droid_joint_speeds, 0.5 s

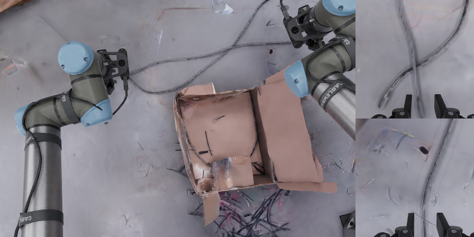R joints -75 -118 -95 -57 89 -81, 639 -346 56, 1 0 -100, 99 11 1, 31. L joints -89 -125 -84 -60 91 100, 691 259 55, 0 0 -100, -99 16 0, 31. Camera 464 15 1062, 4 8 -100, -27 -96 -8

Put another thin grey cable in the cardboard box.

[0.00, -0.01, -0.01, 0.02, 0.00, 0.00, 0.64, 0.00, -0.01, 0.00, 0.01, 0.00, -0.03, 0.64]
